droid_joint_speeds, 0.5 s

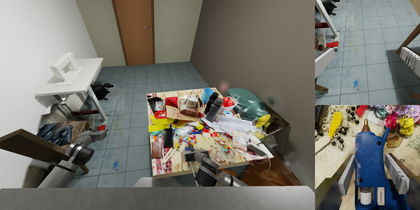R joints 98 -95 36 84 -19 -72 -130, 364 -220 52, 49 6 -87, 13 -99 0, 34. L joints -81 -92 106 -99 23 43 -25, 517 428 97, 76 1 -65, 1 -100 0, 78. Torso joints 56. Base. Camera 85 -3 819, 69 0 -72, -1 -100 0

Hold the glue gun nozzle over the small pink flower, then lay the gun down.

[0.00, 0.02, 0.03, 0.06, 0.05, -0.06, -0.04, 1.00, 0.00, 0.00, 0.00, 0.00, 0.00, 0.00, 0.00, 0.01, 0.000, 0.000, 0.000, 0.000]
